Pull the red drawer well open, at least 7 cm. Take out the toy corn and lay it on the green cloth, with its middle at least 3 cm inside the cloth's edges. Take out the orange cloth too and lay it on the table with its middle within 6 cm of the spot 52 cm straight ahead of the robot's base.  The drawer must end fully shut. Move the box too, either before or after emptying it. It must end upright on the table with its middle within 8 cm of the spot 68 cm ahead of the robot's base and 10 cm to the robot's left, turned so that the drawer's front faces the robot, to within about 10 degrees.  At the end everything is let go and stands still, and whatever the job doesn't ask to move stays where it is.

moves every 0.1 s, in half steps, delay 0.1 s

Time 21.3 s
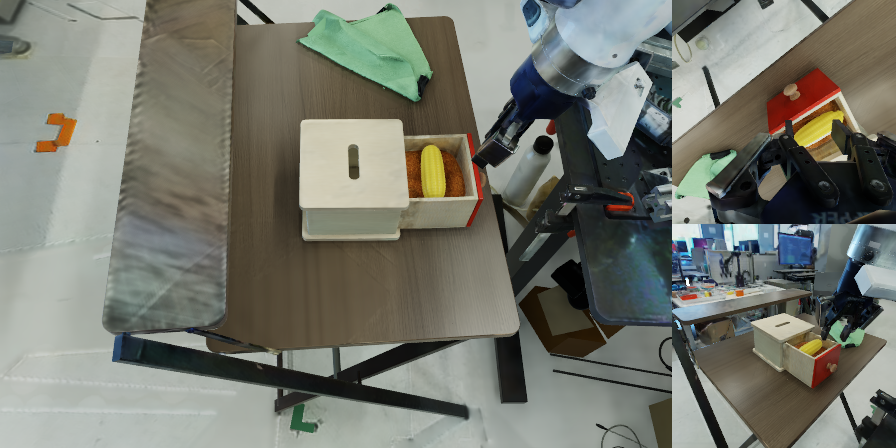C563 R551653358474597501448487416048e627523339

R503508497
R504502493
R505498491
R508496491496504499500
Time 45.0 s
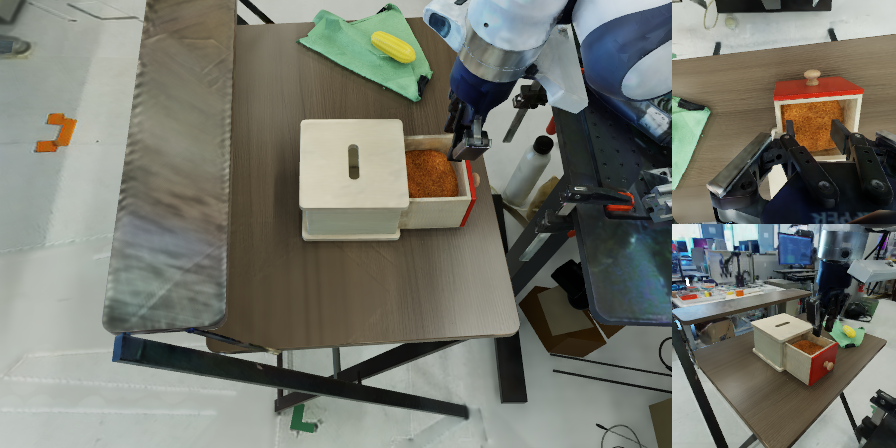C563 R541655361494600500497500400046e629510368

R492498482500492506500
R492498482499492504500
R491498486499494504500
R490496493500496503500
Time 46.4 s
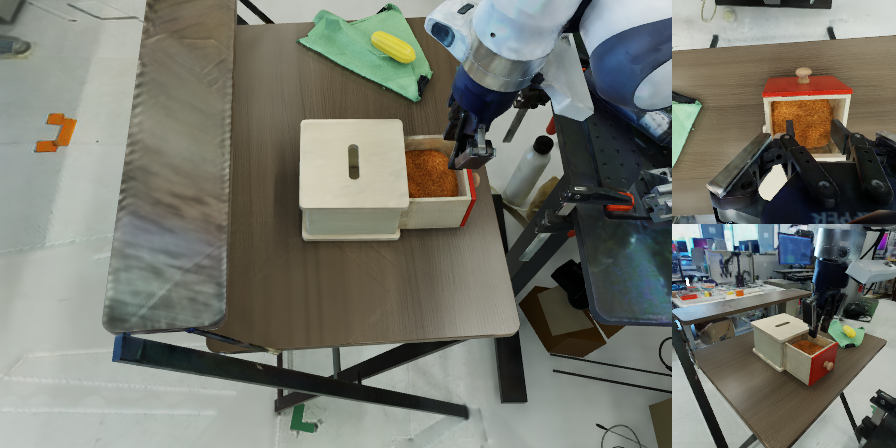C563 R540654358492600500501500400046e629510367

hold
R500504497
hold
hold
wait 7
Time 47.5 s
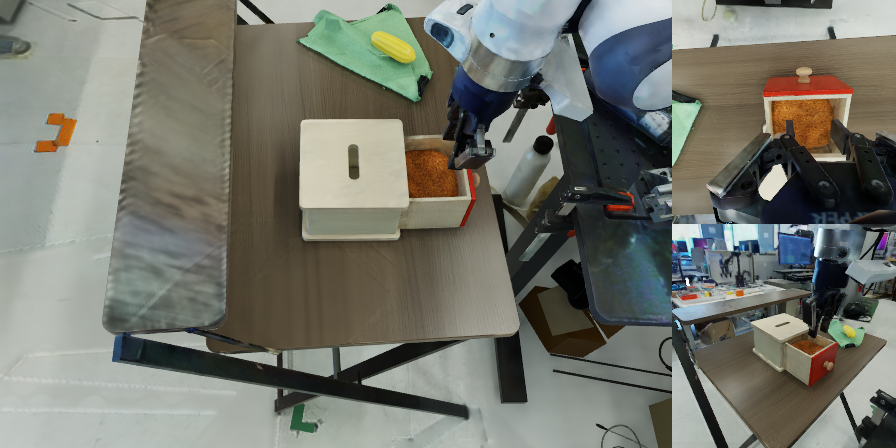C563 R540655358492600500501500400046e629510367

hold
hold
hold
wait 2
R490522499500498500489
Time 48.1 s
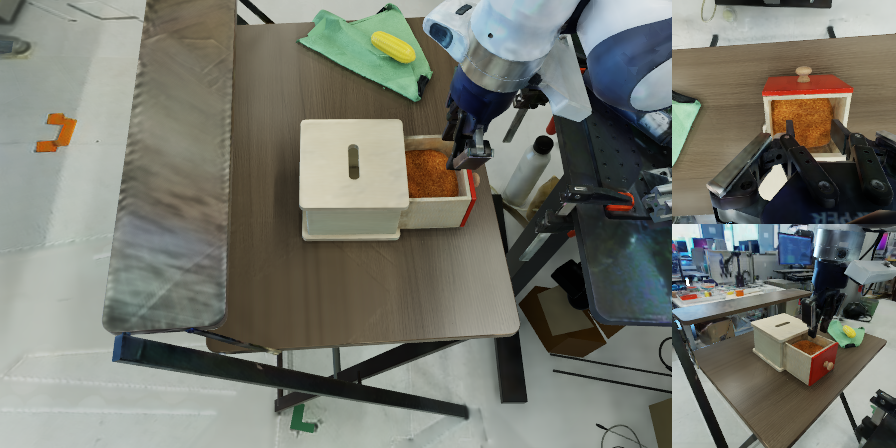C563 R540655358492600500501500400046e628510366

R480546501500498497489
R472566501498496496492
R467574500
R467568500500498497500
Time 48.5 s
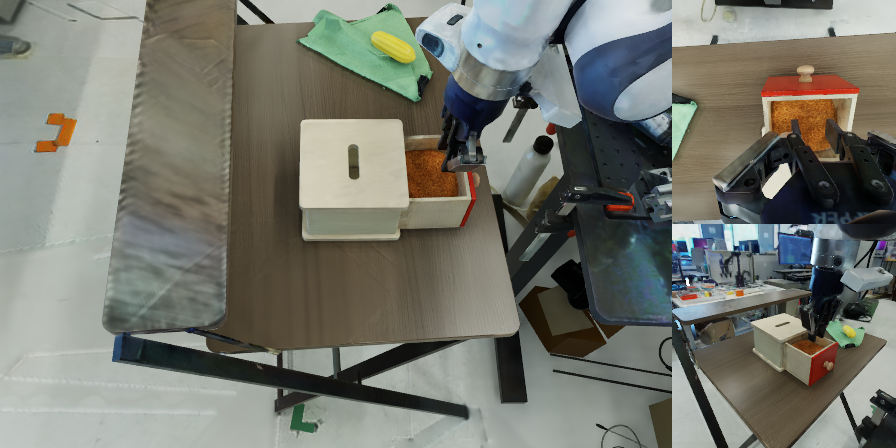C563 R539660358493600500502500400035e625513365

R474554498
R479540497
R484528496
R490522496
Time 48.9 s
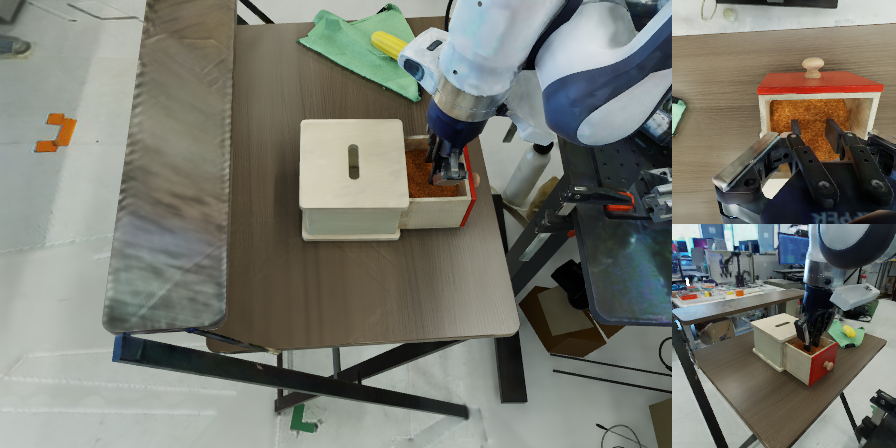C563 R536668359495600502502502400035e619519363

R493520496
R496520496
R496520496
R497520497
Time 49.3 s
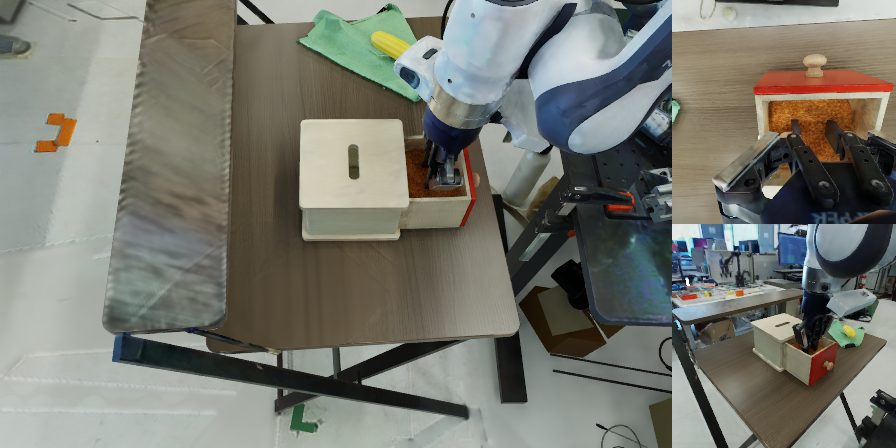C563 R535670358495600502502502400035e617521363

R497520497
R497522497
R497516497
R497512497
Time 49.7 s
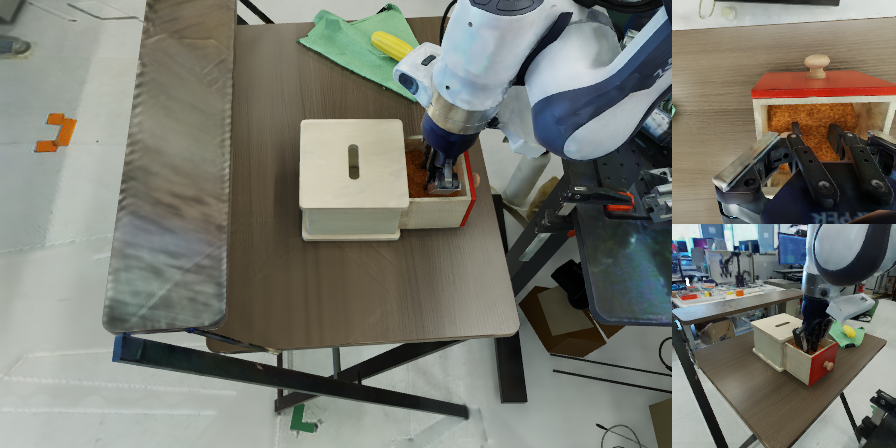C563 R535673358495600502502502400035e615523363

R497506497
R497504497
R497502497
R498502496
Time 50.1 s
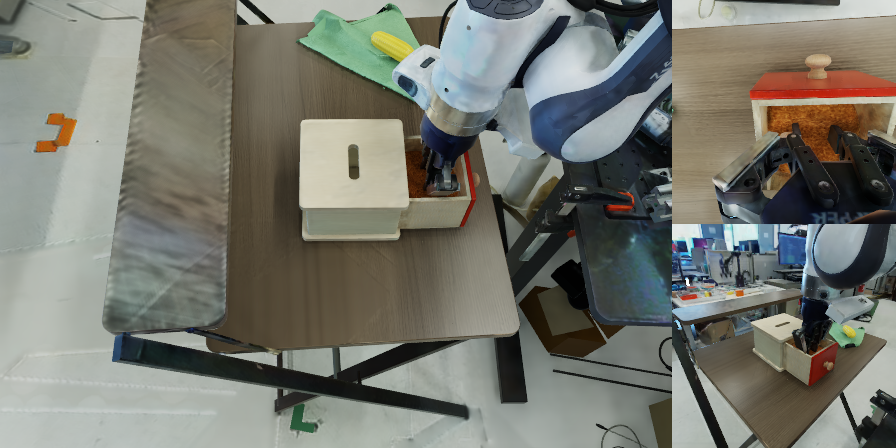C563 R535674358494600502502502400035e615524363

R500502497
R500502497
hold
R501502499499498499466
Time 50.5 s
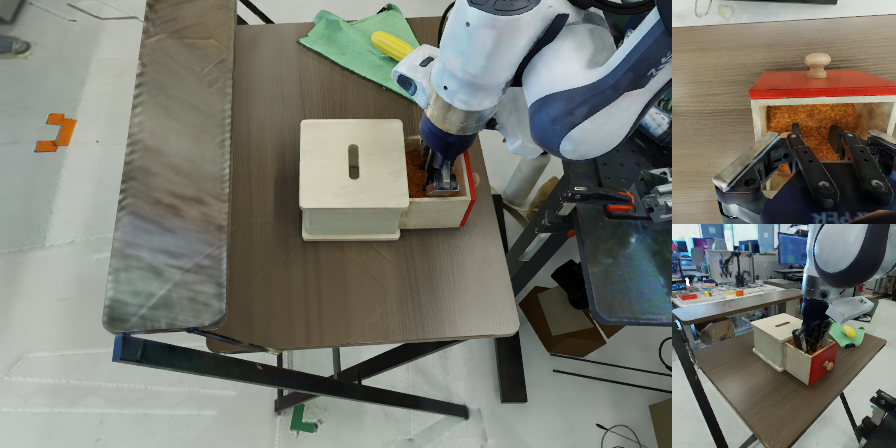C563 R535674358494600500502500400035e614524364

R501502499499498499466
R500500500501500499468
R501502501501500499478
R501502501501500499485
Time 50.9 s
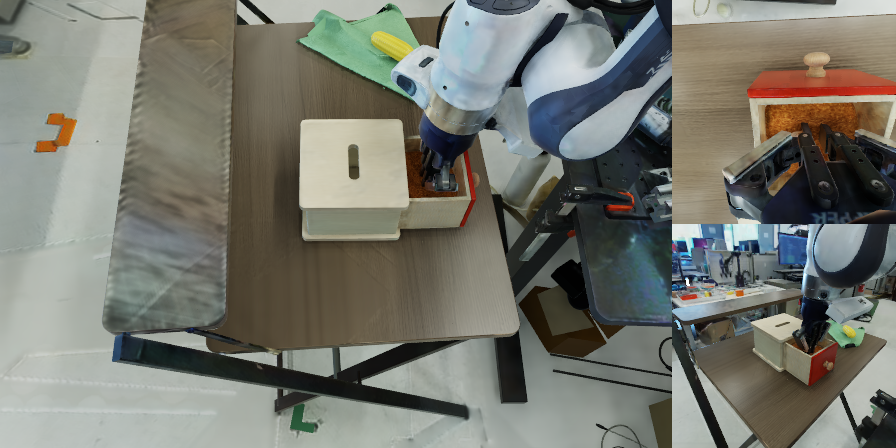C563 R534674358494600500503500400015e614524365

R501500501501500499489
R501500501501500499490
R501500501501500499490
hold
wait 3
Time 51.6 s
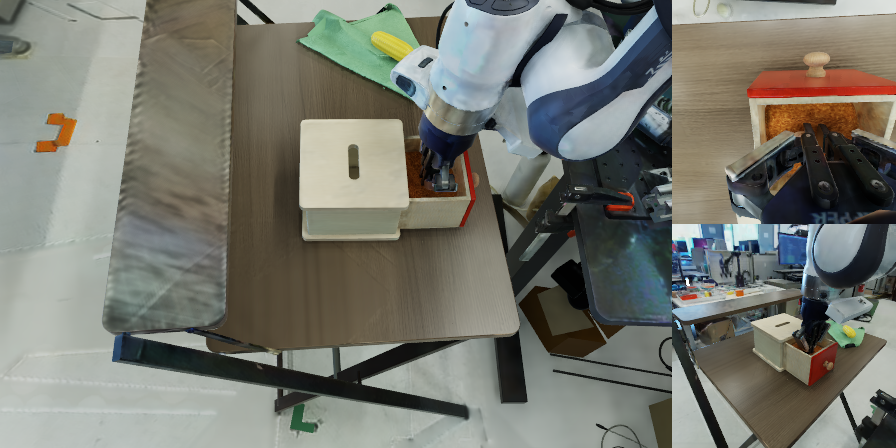C563 R534674358494600500503500400010e614524365

hold
hold
hold
hold
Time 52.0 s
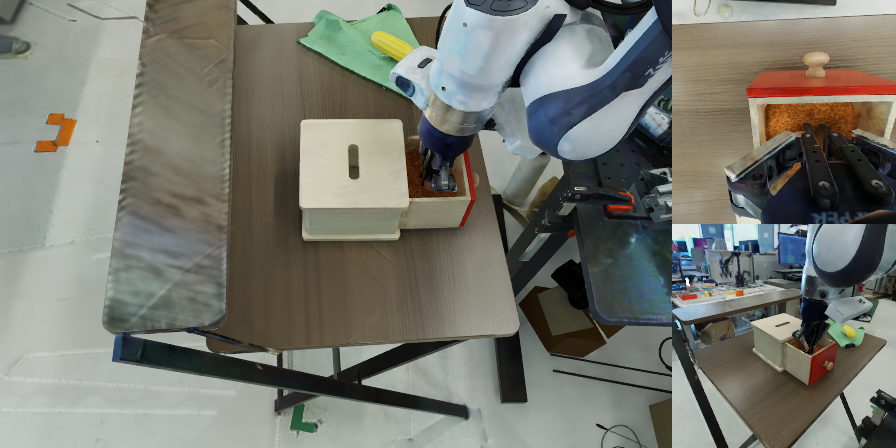C563 R534674358495600500503500400010e614524364

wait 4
R511498500
R520496499
R528494499
R535492500
R544490500
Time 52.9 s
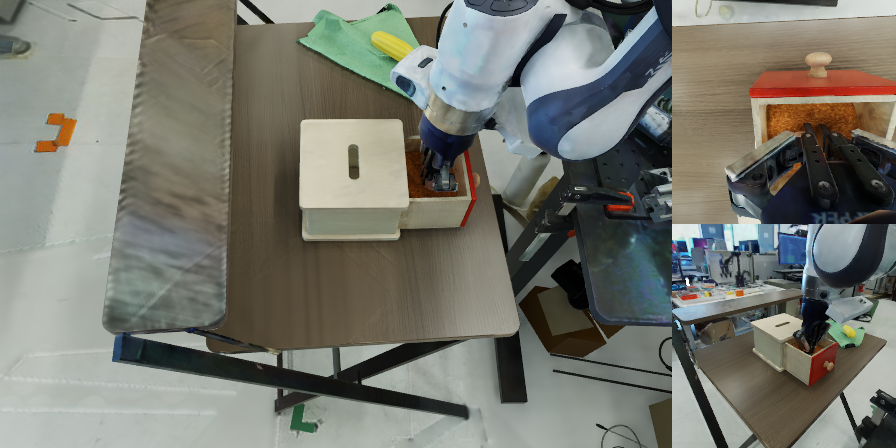C563 R535674358495600500503500400010e614524364

R547486500
R538466500
R528446499
R518416498
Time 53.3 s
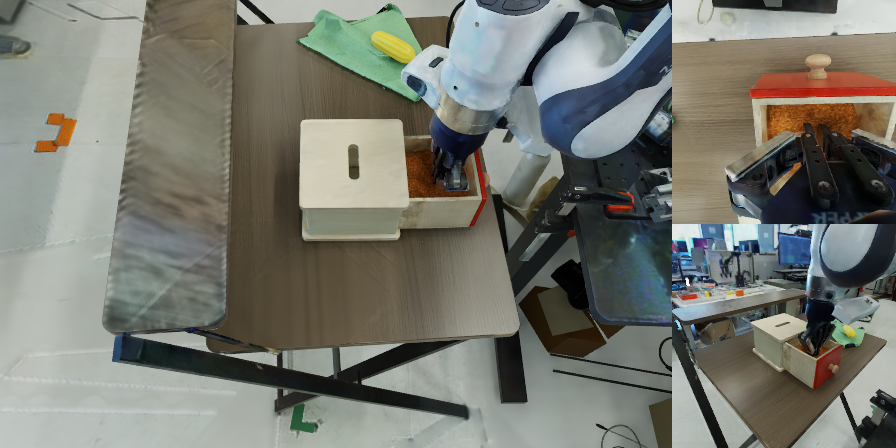C563 R539674358496600500503500400010e616522364

R513388498
R513368498
R514358499
R517356499
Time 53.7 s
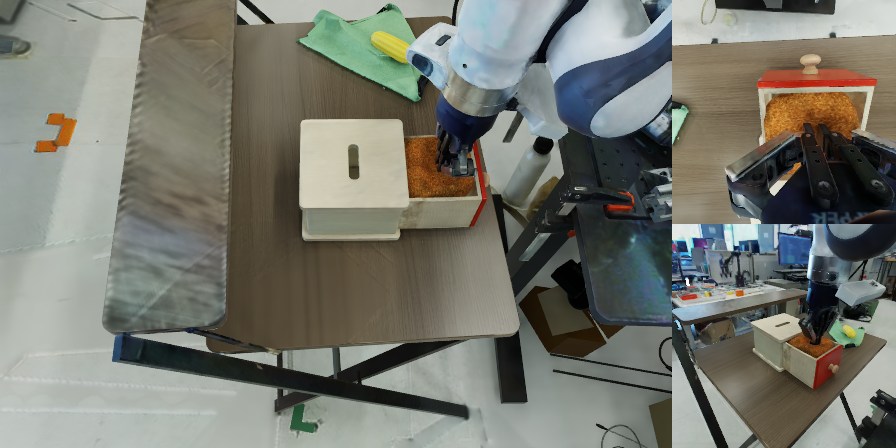C563 R539663358496600501503501400010e622516365

R518358501
R520370513
R522382529
R529424554
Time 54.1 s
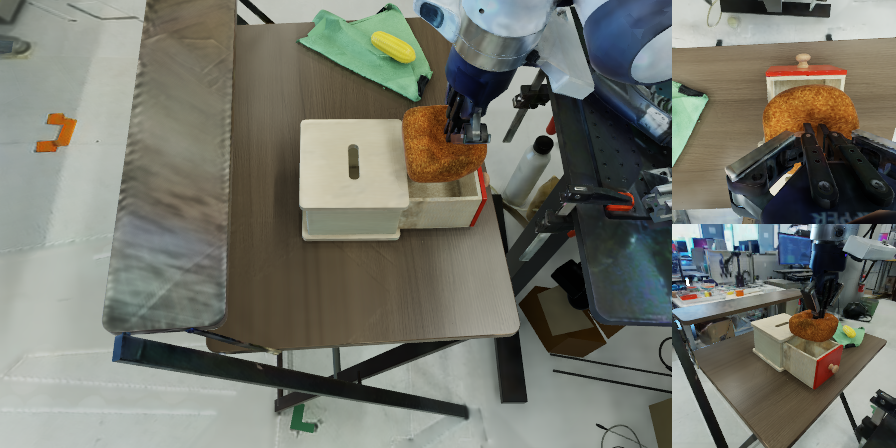C563 R539645359496600500503500400010e633508368

R534460575
R536488579
R535502586
R529506589499496504490
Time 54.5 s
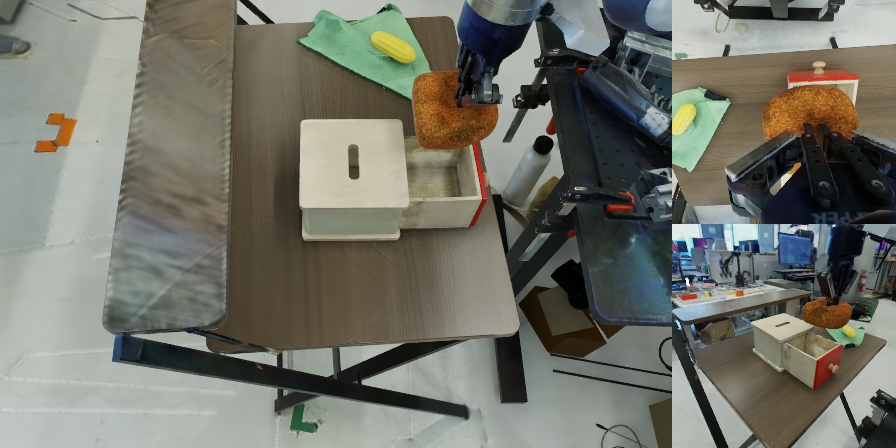C563 R542641368497600501501501400010e638504372

R522502583499496507490
R520502581498496509490
R519504583496496510490
R517502573495496509490
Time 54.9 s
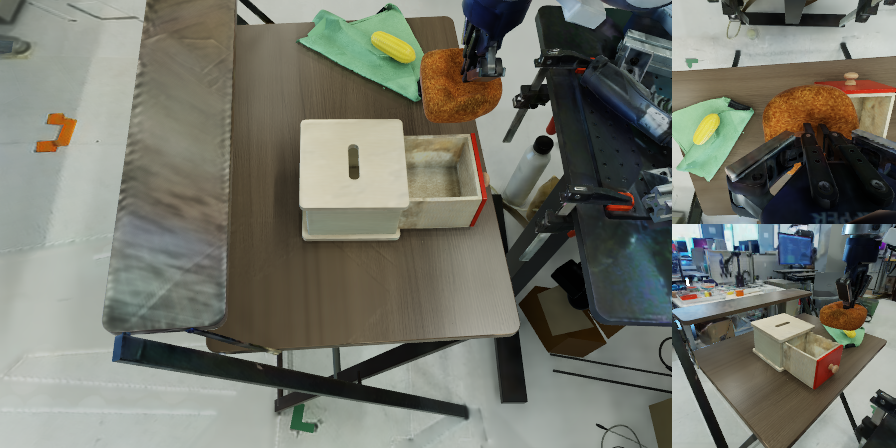C563 R546644382499600502501502400010e638504375

R514524562495498509490
R510544551495498509490
R506552535498498509490
R499570518499496507490
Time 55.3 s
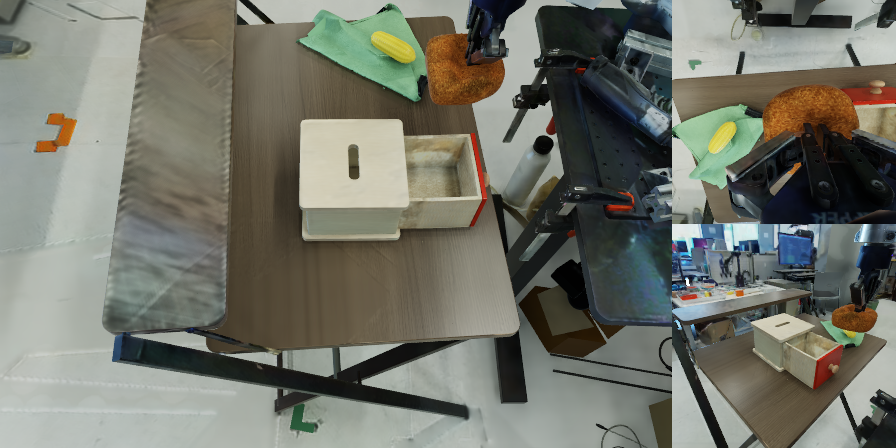C563 R550648392498600501500501400010e636505377

R493582505499496507490
R488580495498496509490
R486580492498498509490
R484574494498498509490
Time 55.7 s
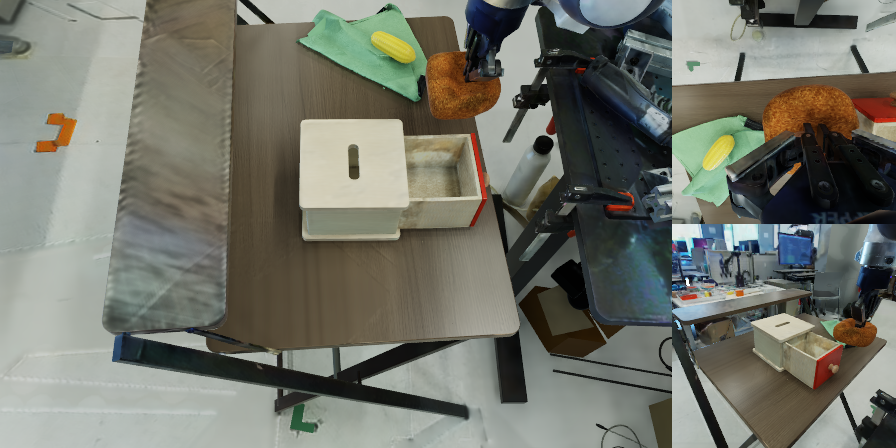C563 R551660393498600501501501400010e629509376

R481562496498498509490
R477552498498498509490
R477536498498498509490
R477528498498498509490
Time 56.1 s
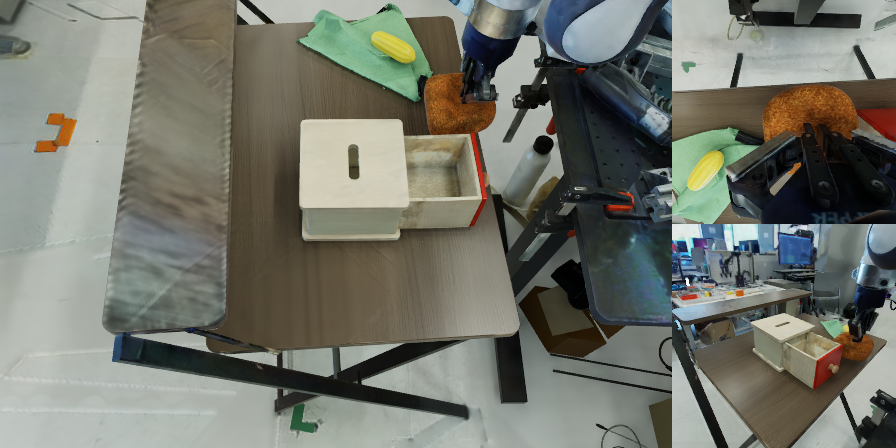C563 R552670392498600501501501400010e622515376

R477520498498498509490
R477516498496498507490
R480514498496498507490
R480514498498498509490
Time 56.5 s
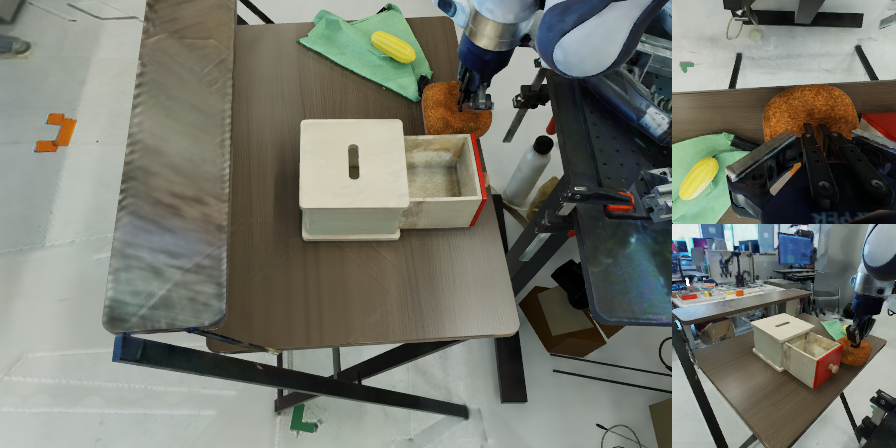C563 R552674392498600501501501400010e618518376

R480514498498498509490
R480514498498498509490
R480508498498498509490
R480502498498498509490
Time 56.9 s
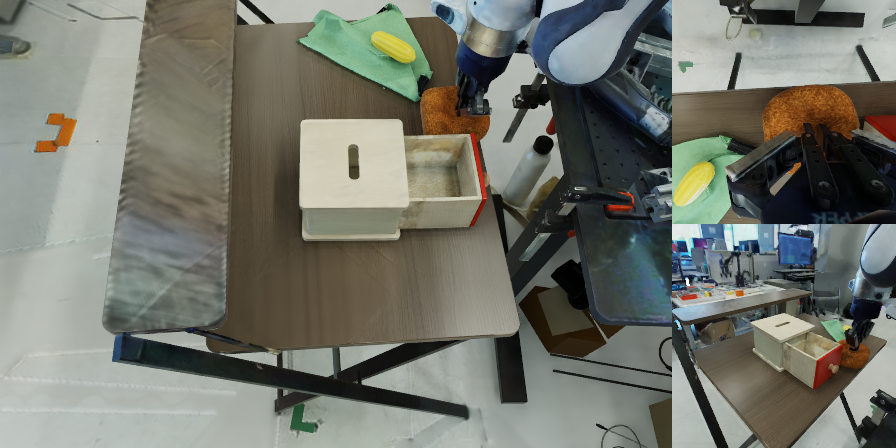C563 R552677392498600501501501400010e617519376

R482498499496498507490
R483498498496498507490
R484498499496500507490
R486498498496500507490
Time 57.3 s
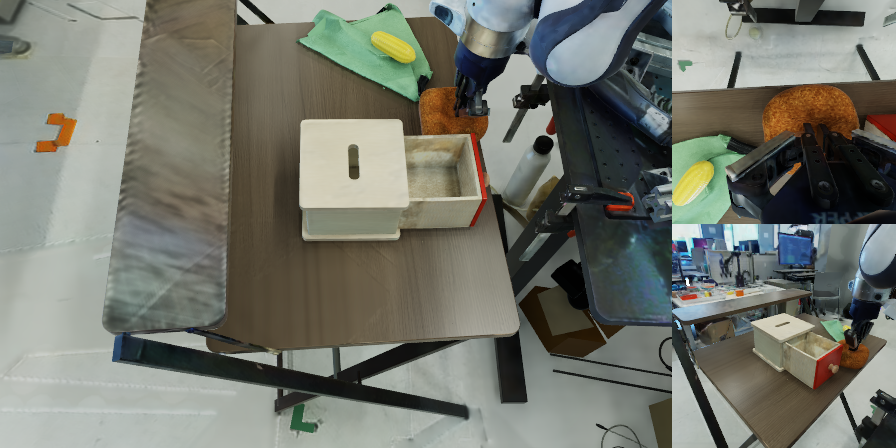C563 R551677392498600501502501400010e616520376

R487498499497500506490
R492498500
R494498500
hold
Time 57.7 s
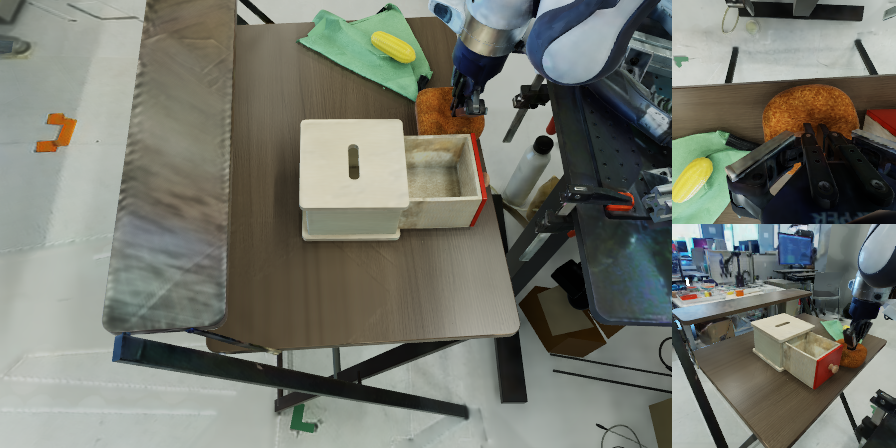C563 R549677392495600500502500400010e616520378

hold
hold
hold
R501498499500500500532
R501498499500500500532
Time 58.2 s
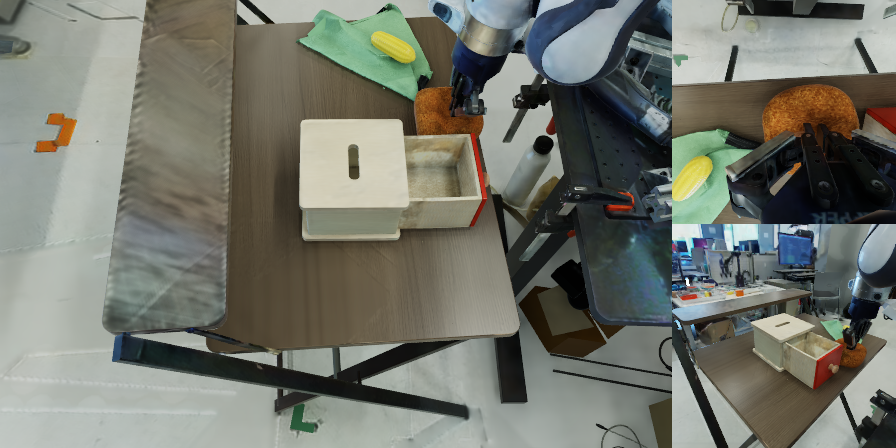C563 R549677392495600500502500400010e616520378

R501498499500500500531
R501498499500500500522
R507466498500500500514
R511434497500500500505
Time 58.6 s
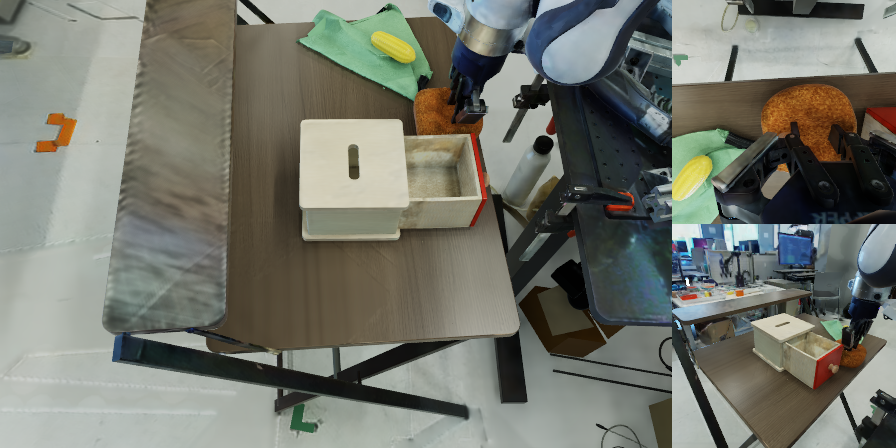C563 R549677392495600500502500400040e617520378

R529424475500500508500
R552422453499500513500
R570432436501500517500
R576452421499500518500
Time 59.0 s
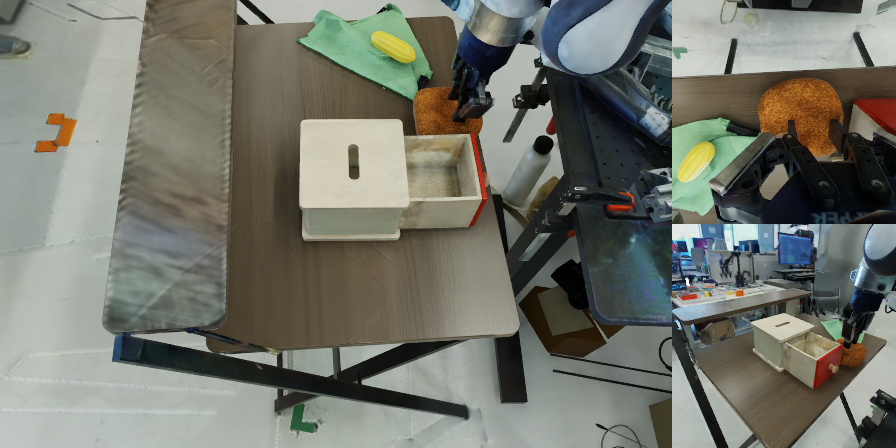C563 R549670389490599500502500400042e621515377

R576468412501502520500
R571478408499502521500
R555482434499502516500
R541488432499504513500
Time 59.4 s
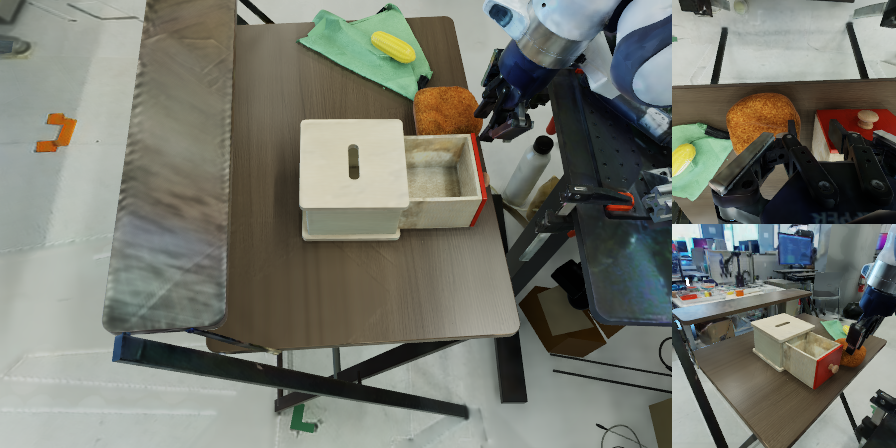C563 R557667376479598500504500400042e626511374

R527492432499504510500
R520494420499504513500
R516496433499504510500
R509524440499504507500
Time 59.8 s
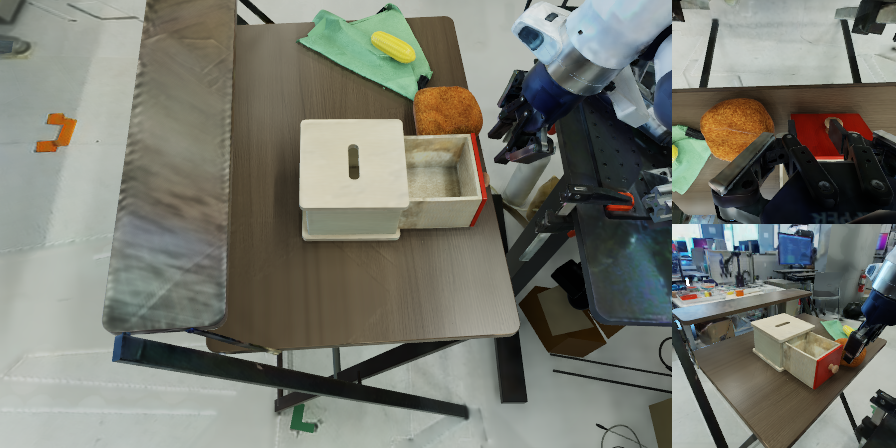C563 R560666366473596499504500400042e626511372

R498550452499504507500
R468560470500504508500
R440562480499504510500
R412548486498504511500
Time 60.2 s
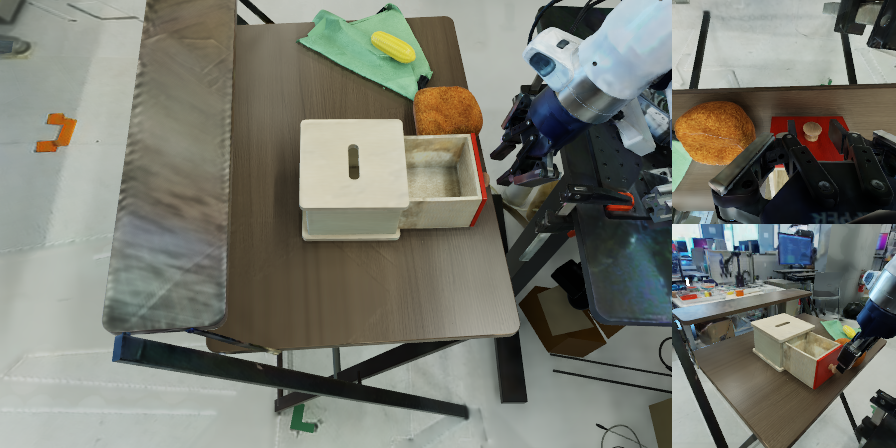C563 R561669360470595499504501400042e623514368

R396532488498504511500
R413520493499502510500
R411512496499502510500
R409510495500500511500
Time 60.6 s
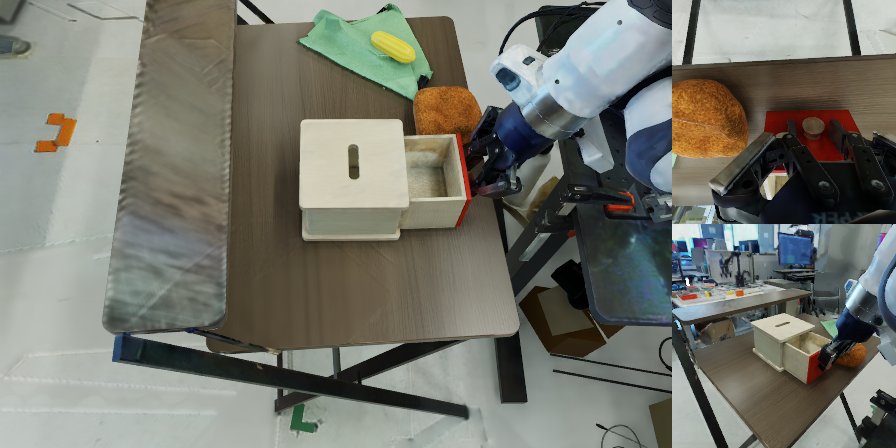C563 R548674359464593500501500400042e615522367

R425508496499498510500
R426508494500498508500
R432510494500498508500
R436508495500498508500
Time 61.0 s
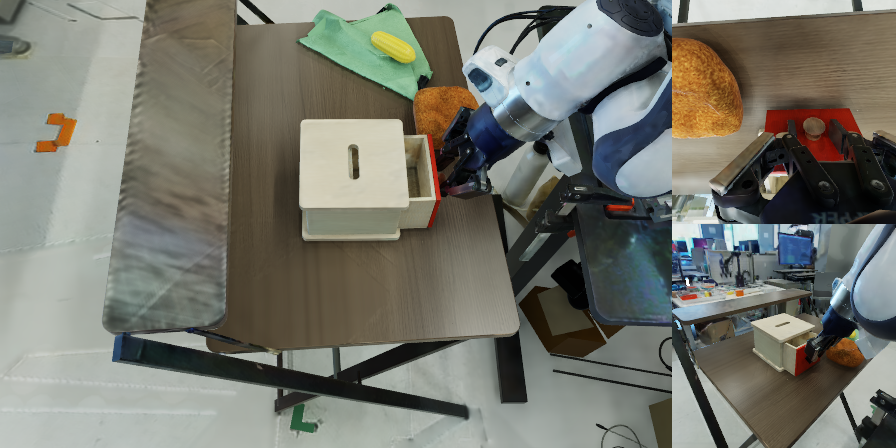C563 R537675359460591499501500400042e612526367

R446508494500498506500
R453508495
R462508494
R467508494
